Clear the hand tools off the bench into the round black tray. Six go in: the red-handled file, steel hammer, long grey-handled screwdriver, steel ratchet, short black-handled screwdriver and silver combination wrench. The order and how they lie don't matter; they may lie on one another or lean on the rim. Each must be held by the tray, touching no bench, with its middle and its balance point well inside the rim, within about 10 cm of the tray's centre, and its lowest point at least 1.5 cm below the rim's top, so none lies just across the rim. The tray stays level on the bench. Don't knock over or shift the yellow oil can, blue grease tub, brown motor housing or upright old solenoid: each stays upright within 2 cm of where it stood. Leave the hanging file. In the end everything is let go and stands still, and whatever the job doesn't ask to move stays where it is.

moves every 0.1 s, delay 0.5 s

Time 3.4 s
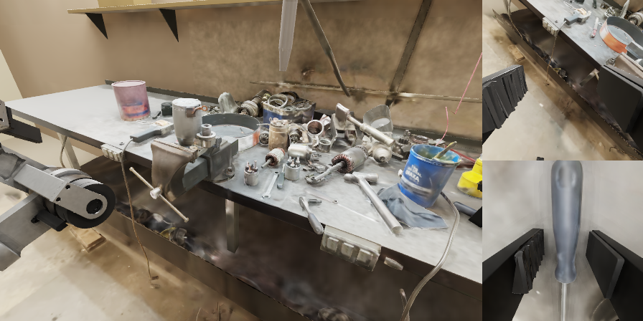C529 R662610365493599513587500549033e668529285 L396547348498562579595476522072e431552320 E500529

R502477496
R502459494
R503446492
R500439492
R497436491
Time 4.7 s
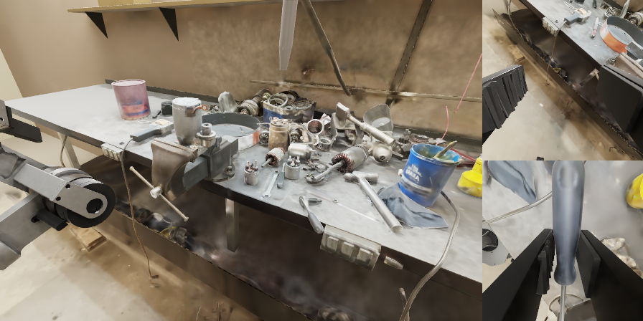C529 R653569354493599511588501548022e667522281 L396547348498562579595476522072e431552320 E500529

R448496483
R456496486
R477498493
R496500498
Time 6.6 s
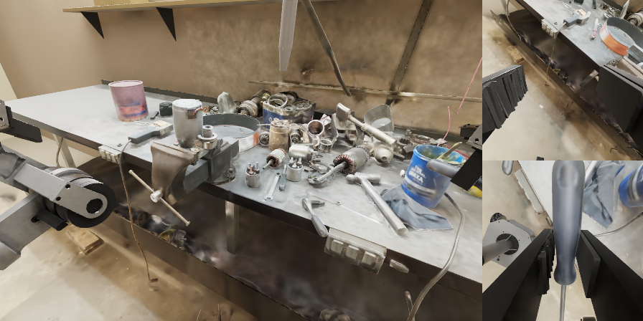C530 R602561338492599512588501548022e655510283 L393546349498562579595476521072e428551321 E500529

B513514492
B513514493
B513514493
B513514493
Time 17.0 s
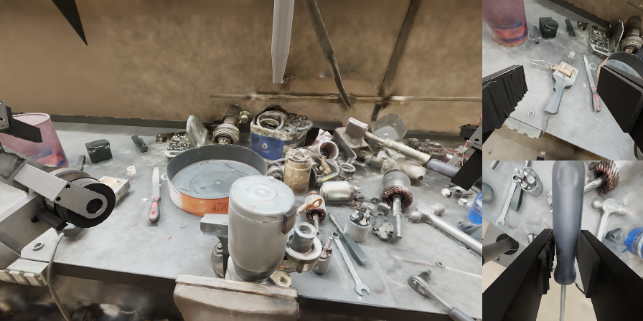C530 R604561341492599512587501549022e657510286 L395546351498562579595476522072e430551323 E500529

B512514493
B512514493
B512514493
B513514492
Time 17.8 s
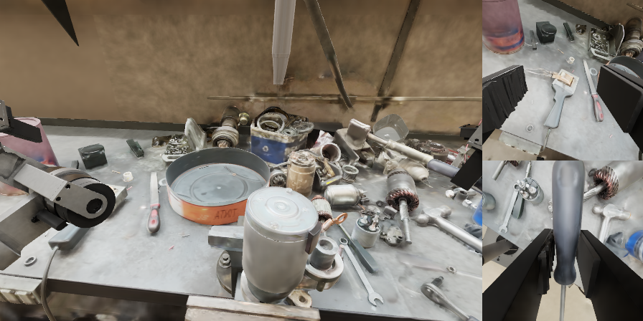C529 R604561341492599512587501549022e658511286 L395546352498562579595476521072e430552324 E500529

B512515493
B512514493
B512514492
B513514492
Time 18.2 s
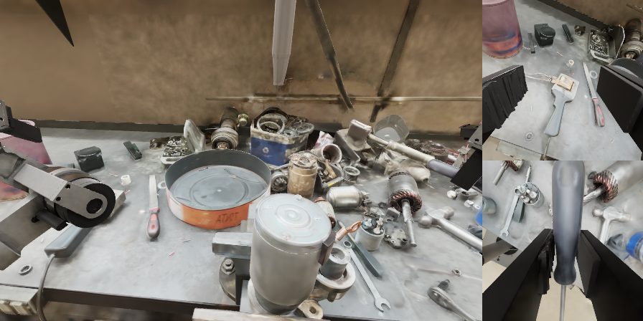C530 R604564339492599512587501549022e658514285 L395549349497562579595476522072e430555321 E500529

B513514492
B513514492
B513514493
B512514493
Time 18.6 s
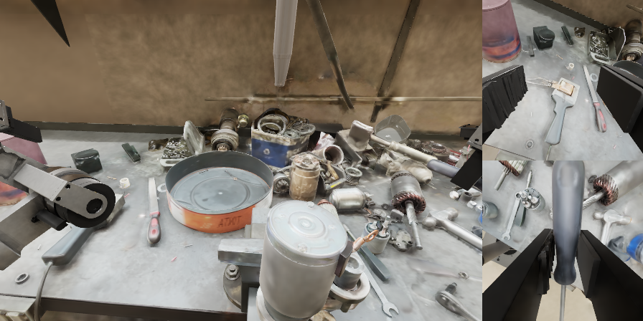C530 R604562340492599512587501549022e658511285 L395547350498562579595476521072e430552322 E500529

B512514493
B512514493
B512514493
B513515492
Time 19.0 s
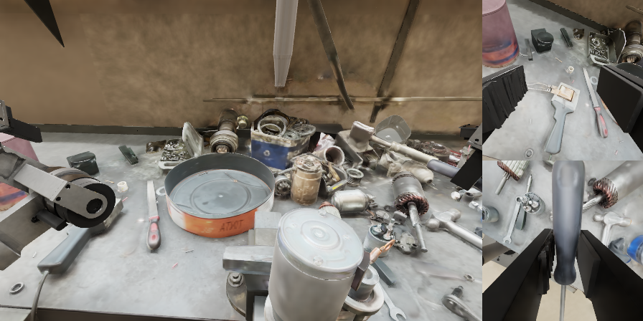C529 R604561337492599512587501549022e658510282 L395546347498562579595476522072e430551319 E500529

B513515492
B509511495
B506507497
hold
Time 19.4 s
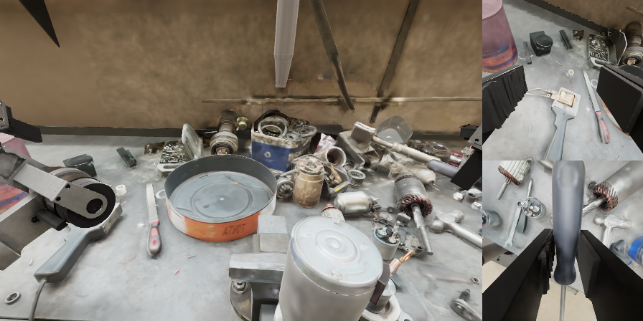C529 R606561339492599512587501549022e660510284 L398545350498562579595476521072e432551322 E500529

hold
hold
hold
hold
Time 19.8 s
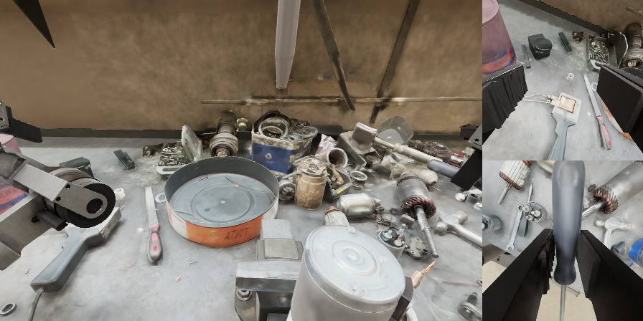C530 R606561339492599512587501550022e660511285 L397546346497562579594476523072e433552319 E500529

R483500505502492499490
R466501511503485497490
R452502514504479495490
R442503517504475494490
R440503517504474494490
R439503517505474494490
R439504518505474494490
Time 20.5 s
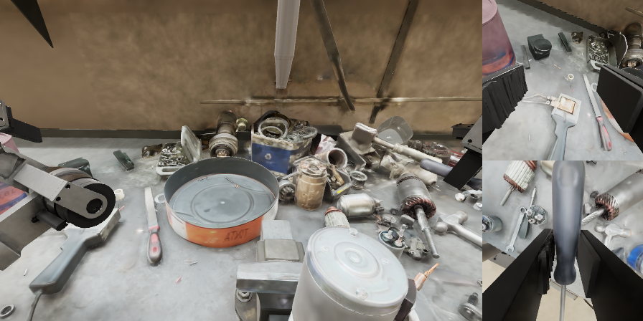C529 R599560340493599514581497558022e653506287 L397544347498562579595476522072e431550319 E500529

R440506518504474494490
R440508517504474494490
R439509517505474495490
R439511517506475497490
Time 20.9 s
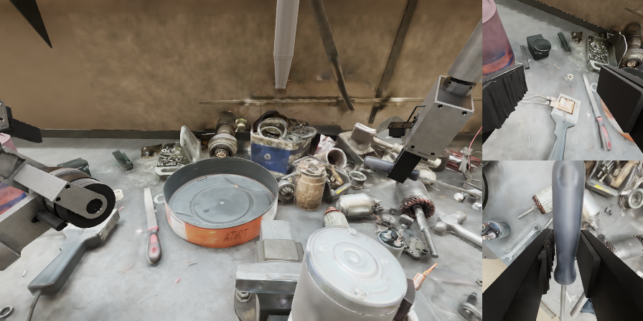C529 R575560347494598519555488582022e638500295 L396544347498562579595476522072e431550319 E500529

R440513517506475499490
R441515516506475500490
R440516516507475500490
R441517516507475501490
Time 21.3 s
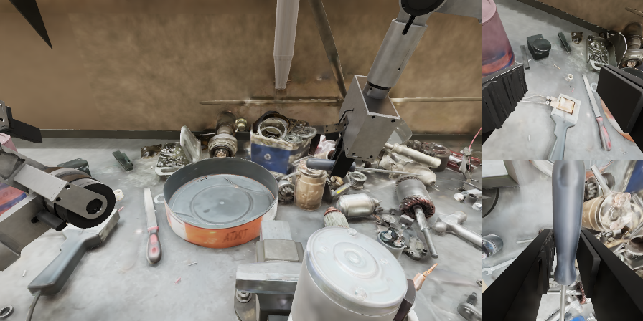C529 R548562354494597524517477596022e616498304 L396544347498562579595476522072e431550319 E500529

R442519516506475501490
R446521515506474501490
R450523513507474502490
R458523511507474502490
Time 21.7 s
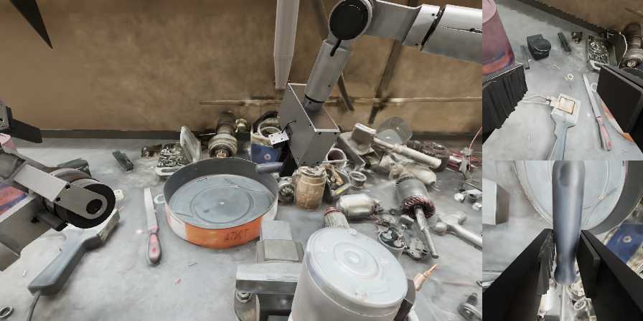C529 R522567362484594530478467592022e598504310 L396544347498562579595476522072e431550319 E500529

R465522508506473501490
R464531509504484500490
R461541511501495500490
R471542506
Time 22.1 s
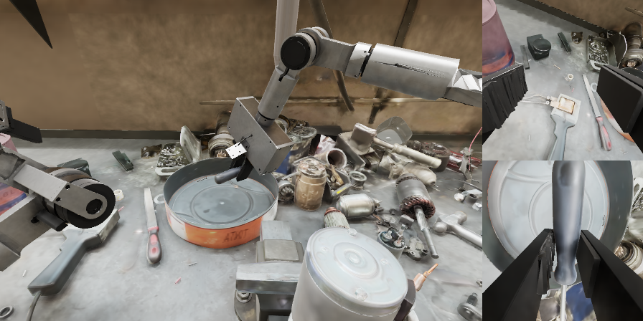C529 R497575369469590531445457571022e584514314 L396544347498562579595476522072e431550319 E500529

R482541502
R491530501
R497521499
R499510500500500500514
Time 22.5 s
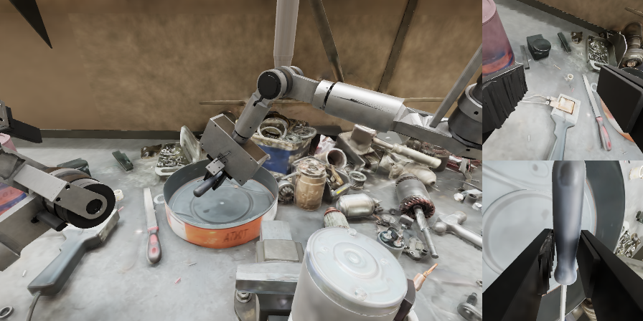C529 R478589375459587527427451547022e571528316 L396544347498562579595476522072e431550319 E500529

R500503500500500500513
hold
hold
hold
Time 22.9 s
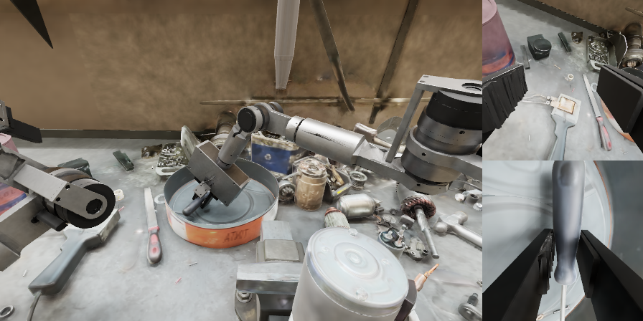C529 R473602375459587527427451547022e562537314 L396544347498562579595476522072e431550319 E500529

hold
hold
hold
hold
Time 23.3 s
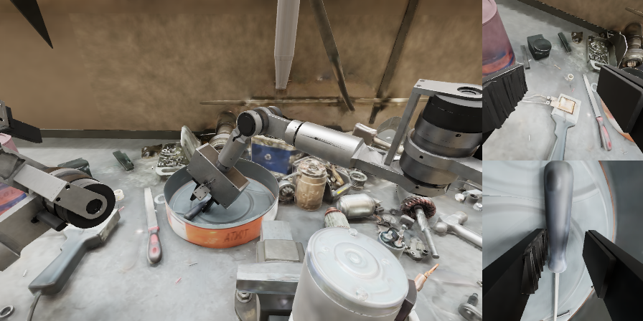C529 R472604375459587527427451547036e562537314 L396544347498562579595476522072e431550319 E500529

hold
R504483499
R507467498
R522458496
R538455493
R545466495499511499500
R545477495497523498500
R550483493496526498500
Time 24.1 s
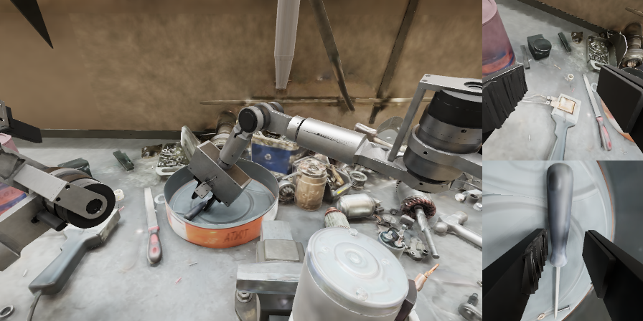C529 R474600375459587527426452547036e565535315 L396544347498562579595476522072e431550319 E500529

R555486491496526498500
R560488490496524497500
R562489490497523498500
R563491490497522498500
